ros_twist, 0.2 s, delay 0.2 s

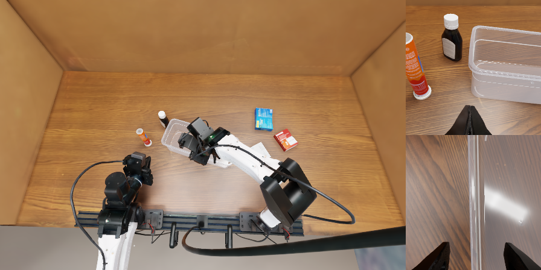R 249 26 97, 10 35 -93, 95 -31 -1, 44. L 207 203 148, 88 -25 -40, -24 -97 9, 0. Camera -8 -21 874, 41 3 -91, 3 -100 -2

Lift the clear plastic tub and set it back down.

right_twist: {linear: {x: 0.003, y: 0.000, z: -0.001}, angular: {x: -0.01, y: 0.00, z: -0.01}}
right_gripper: {position: 0.022}
left_twist: {linear: {x: 0.000, y: 0.000, z: 0.000}, angular: {x: 0.00, y: 0.00, z: 0.00}}
left_gripper: {position: 0.000}
